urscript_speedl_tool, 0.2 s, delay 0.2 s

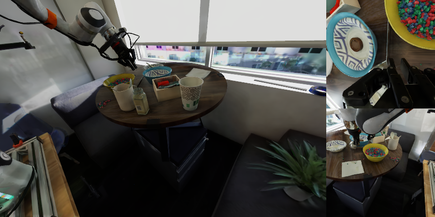R -205 209 720, 44 88 -15, -86 47 19, 20. Camera 301, -7 60 79, 99 11 0

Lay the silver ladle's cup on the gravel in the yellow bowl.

speedl(in_tool([0.000, 0.001, 0.002, 0.00, 0.00, 0.00]), a=5)
rq_move(199)
